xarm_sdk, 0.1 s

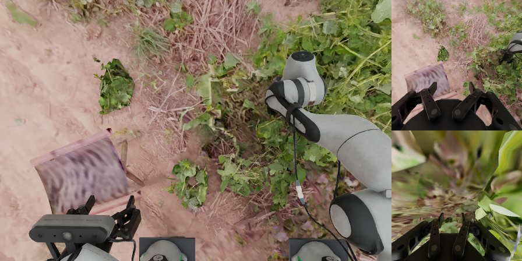R 564 -210 41, -51 -9 -86, -23 -95 23, 52. L 344 353 532, 47 1 -88, -1 -100 -1, 89. Camera 487 145 1055, 3 3 -100, -1 -100 -3
right.set_servo_cartesian([563.7, -209.9, 41.3, 164.7, 27.3, -20.6])
right.set_gripper_position(493)
left.set_servo_cartesian([344.2, 352.7, 532.0, -179.1, -27.9, -1.1])
left.set_gripper_position(847)

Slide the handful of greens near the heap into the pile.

right.set_servo_cartesian([541.7, -200.6, 45.2, 162.0, 27.9, -25.4])
right.set_gripper_position(495)
